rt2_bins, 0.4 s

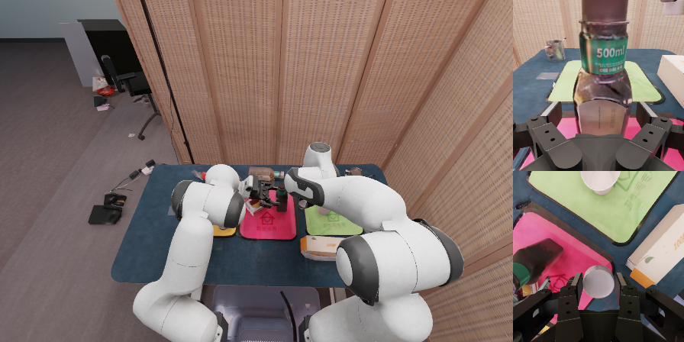R 474 -176 225, -2 3 -100, -81 -58 0, 37. L 580 -68 102, 1 -96 -29, -100 -1 1, 85. Camera -120 -3 1133, 64 4 -76, 4 -100 -2

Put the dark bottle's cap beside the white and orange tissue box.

0 96 101 117 127 128 71 255 128 151 135 128 128 128 0
